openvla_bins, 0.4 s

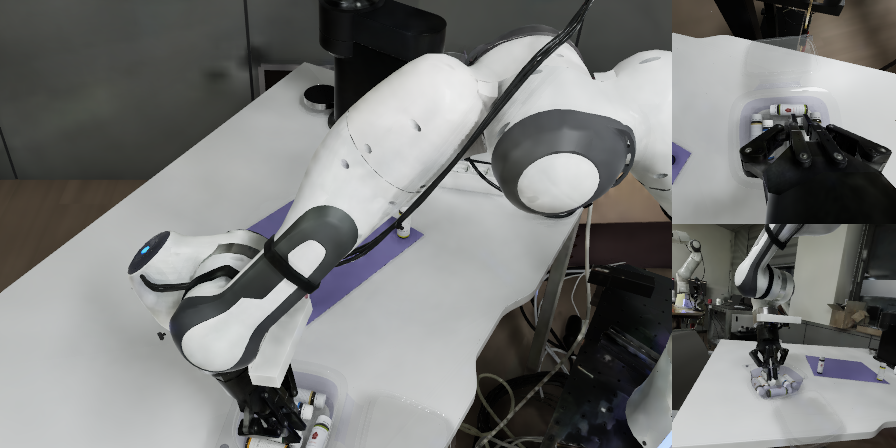R -60 289 1053, 48 75 46, -29 63 -72, 17. Camera 962, 0 -76 -65

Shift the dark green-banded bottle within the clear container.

128 128 128 128 128 128 0
